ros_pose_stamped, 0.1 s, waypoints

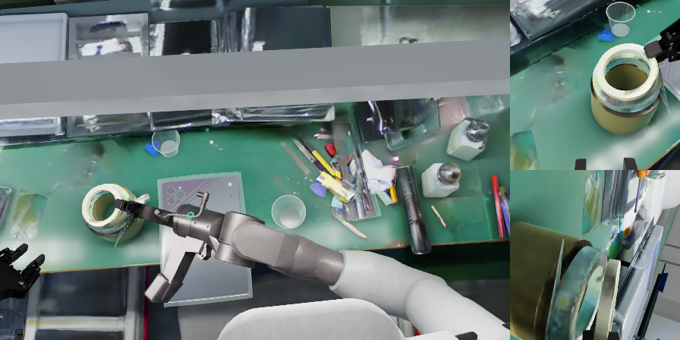R 353 227 118, 47 77 -42, 13 41 90, 10. L 284 385 169, 59 -53 -61, -67 -74 0, 29. Camera 105 28 1089, 26 -5 -96, -20 -98 0
right_pose: {position: {x: 0.3532, y: 0.2273, z: 0.1180}, orientation: {x: 0.183, y: 0.823, z: 0.509, w: 0.173}}
right_gripper: {position: 0.0100}
left_pose: {position: {x: 0.2839, y: 0.3855, z: 0.1688}, orientation: {x: 0.838, y: -0.323, z: 0.410, w: 0.157}}
left_gripper: {position: 0.0290}

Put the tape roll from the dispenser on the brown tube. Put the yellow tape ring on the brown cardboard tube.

right_pose: {position: {x: 0.3523, y: 0.2276, z: 0.1161}, orientation: {x: 0.184, y: 0.823, z: 0.509, w: 0.172}}
right_gripper: {position: 0.0000}
left_pose: {position: {x: 0.2839, y: 0.3854, z: 0.1688}, orientation: {x: 0.842, y: -0.319, z: 0.407, w: 0.154}}
left_gripper: {position: 0.0296}
